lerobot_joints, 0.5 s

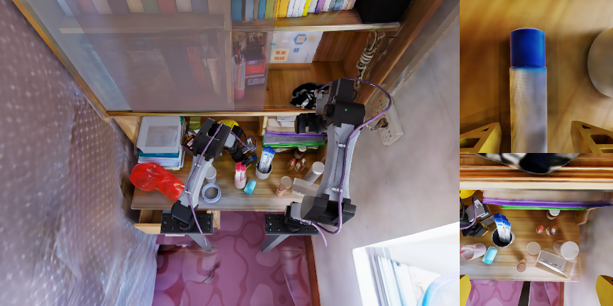R joints -13 77 97 -84 -6 -12, 271 -255 478, 45 0 -89, 1 -100 0, 93. L joints -26 144 76 -12 26 29, 353 -35 29, -3 -46 -88, -83 -48 28, 49. Camera -195 22 1166, 46 2 -89, 1 -100 -1
{"right_j1.pos": -12.7, "right_j2.pos": 76.9, "right_j3.pos": 97.5, "right_j4.pos": -84.4, "right_j5.pos": -5.5, "right_j6.pos": -11.9, "right_grip.pos": 100, "left_j1.pos": -25.6, "left_j2.pos": 143.7, "left_j3.pos": 76.4, "left_j4.pos": -12.0, "left_j5.pos": 25.7, "left_j6.pos": 29.0, "left_grip.pos": 53}

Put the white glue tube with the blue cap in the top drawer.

{"right_j1.pos": -12.7, "right_j2.pos": 76.9, "right_j3.pos": 97.5, "right_j4.pos": -84.4, "right_j5.pos": -5.5, "right_j6.pos": -11.9, "right_grip.pos": 100, "left_j1.pos": -26.3, "left_j2.pos": 145.0, "left_j3.pos": 76.8, "left_j4.pos": -9.0, "left_j5.pos": 25.3, "left_j6.pos": 28.2, "left_grip.pos": 49}
